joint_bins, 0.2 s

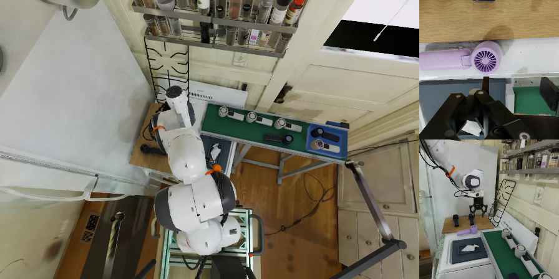R joints 13 9 4 -123 -3 131 121, 535 158 166, -1 -3 -100, 98 -22 0, 62. Camera 132 -7 1152, 31 3 -95, 6 -100 -1

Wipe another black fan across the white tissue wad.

136 136 131 140 123 121 143 183
